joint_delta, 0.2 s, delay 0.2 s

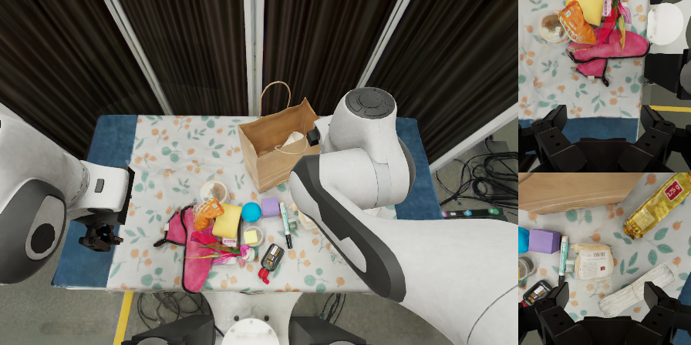R joints 13 -10 -6 -144 -4 133 -53, 442 -202 215, -1 -4 -100, 32 -95 3, 85. L joints 1 -41 0 -155 -1 113 46, 326 254 311, -1 -2 -100, -100 -1 1, 85. Camera 194 -38 873, 39 2 -92, 2 -100 -1

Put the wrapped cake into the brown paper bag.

R506548499427532633511501
